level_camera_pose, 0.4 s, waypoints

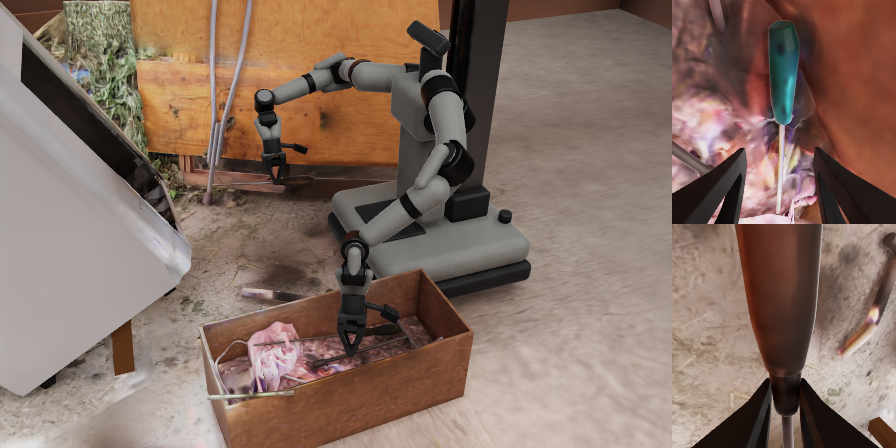R -188 1072 1812, 11 94 -33, 24 -35 -91, 18. L 36 1124 1121, -4 90 -44, -7 -44 -89, 41. Camera 1323, 0 56 83, 100 0 0
R453768703511594467524465409018 L509781530496590456493456411041

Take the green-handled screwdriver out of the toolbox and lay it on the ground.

R453768703510594467524466409000 L509782529497590456493456411043
